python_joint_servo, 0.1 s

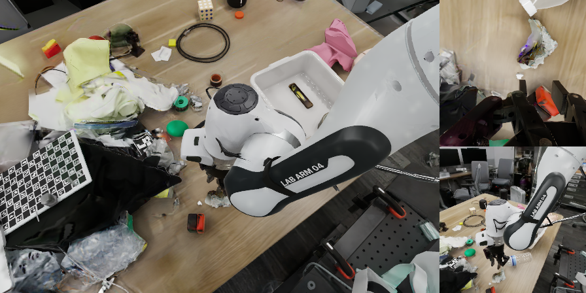R joints 9 27 17 -126 -3 156 -67, 505 266 126, 0 14 -99, -100 -4 -1, 30. Camera 310 406 826, 35 -28 -89, -62 -78 0
arm.servo_j([0.149, 0.477, 0.289, -2.199, -0.049, 2.727, -1.171])
arm.gripper.move(0.030)

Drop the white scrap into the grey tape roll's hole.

arm.servo_j([0.196, 0.606, 0.270, -2.091, -0.068, 2.748, -1.133])
